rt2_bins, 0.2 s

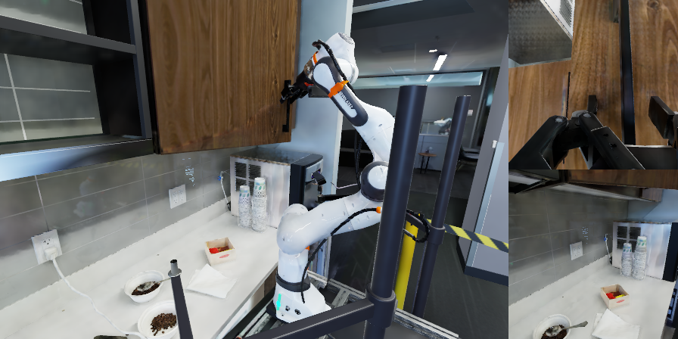R 207 -262 793, 78 -19 -59, 23 97 0, 50. Camera -380 715 771, 60 -76 -25, -79 -62 0

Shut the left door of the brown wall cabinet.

0 169 115 129 127 125 142 103
